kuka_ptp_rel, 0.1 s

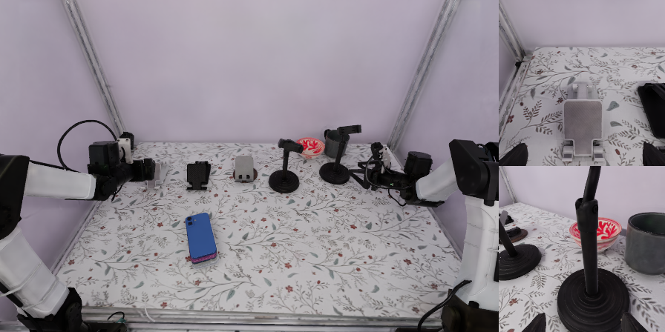R joints -8 127 59 47 -52 -11, 508 -341 82, 69 69 -21, 70 -71 -7, 62. L joints -2 96 45 24 -2 -1, 464 387 138, 90 -1 -44, 0 -100 1, 94. Camera -174 4 668, 76 3 -64, 2 -100 -2

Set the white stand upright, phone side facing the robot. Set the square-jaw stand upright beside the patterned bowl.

R: PTP_REL {A1 0.24, A2 1.18, A3 0.12, A4 -1.00, A5 0.11, A6 -0.27}
R: GRIP(62.3)
L: PTP_REL {A1 -0.01, A2 -0.06, A3 0.05, A4 -0.14, A5 0.05, A6 0.00}
L: GRIP(93.9)
